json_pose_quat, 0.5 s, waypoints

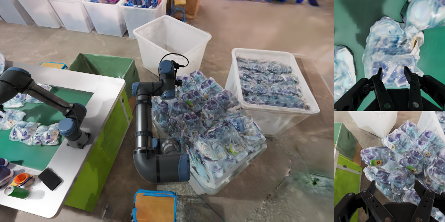R 372 -373 419, 49 0 -87, -3 -100 -1, 88. L 42 1018 68, 1 2 -100, -94 -35 -1, 55. Camera -433 -527 1234, 57 13 -81, 23 -97 0
{"right": {"position": [0.372, -0.373, 0.419], "rotation": [0.002, -0.967, 0.014, -0.253], "gripper": 0.088}, "left": {"position": [0.042, 1.018, 0.068], "rotation": [0.008, -0.822, 0.570, 0.002], "gripper": 0.055}}

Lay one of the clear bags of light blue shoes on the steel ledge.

{"left": {"position": [0.048, 1.015, 0.016], "rotation": [0.001, -0.822, 0.570, -0.006]}}
